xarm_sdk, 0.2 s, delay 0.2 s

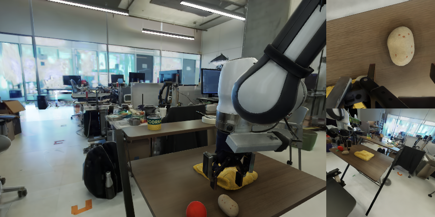R 575 176 61, 0 1 -100, 18 98 1, 77. Camera 262 514 355, 90 -40 -17, -40 -92 2
arm.set_servo_cartesian([575.3, 176.4, 61.4, 179.5, -0.1, 169.8])
arm.set_gripper_position(725)

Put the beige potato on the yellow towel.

arm.set_servo_cartesian([556.6, 184.0, 61.2, 179.2, -0.2, 173.7])
arm.set_gripper_position(721)
